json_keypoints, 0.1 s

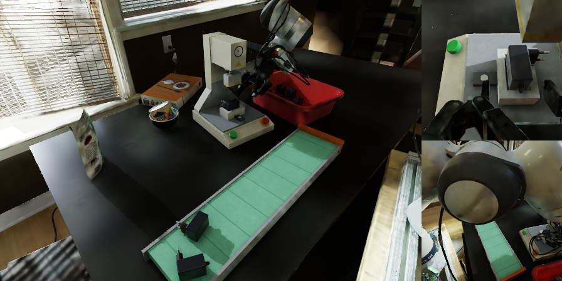R 621 -244 117, 26 70 -66, 94 -35 1, 63. Camera 191 502 535, 51 -63 -59, -80 -60 -4
{"arm": {"points": [589.1, -327.5, 197.0, 582.1, -229.1, 117.1, 659.7, -257.9, 117.7]}}

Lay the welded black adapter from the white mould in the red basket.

{"arm": {"points": [606.6, -311.7, 185.3, 598.4, -211.4, 108.1, 675.7, -239.3, 107.4]}}
